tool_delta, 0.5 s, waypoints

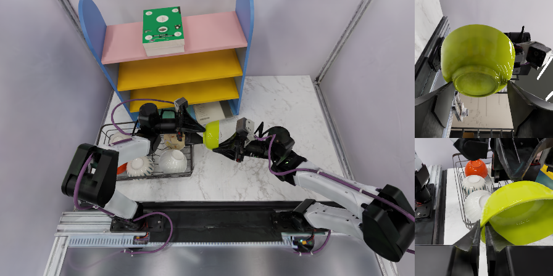R 14 616 310, -98 1 18, 18 2 98, 6. L -38 619 369, 100 2 1, 2 -100 1, 70. Camera 859, -3 87 50, 100 3 0

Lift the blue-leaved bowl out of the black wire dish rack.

R491505465498491497494 L501489465512509503501
